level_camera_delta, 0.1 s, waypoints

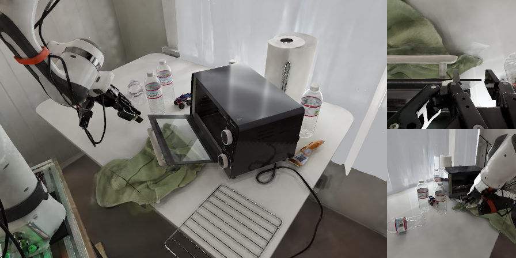R -236 510 731, 54 82 20, -34 0 94, 37. Camera 608, -5 62 78, 100 7 0

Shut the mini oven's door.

R495506505499501502499
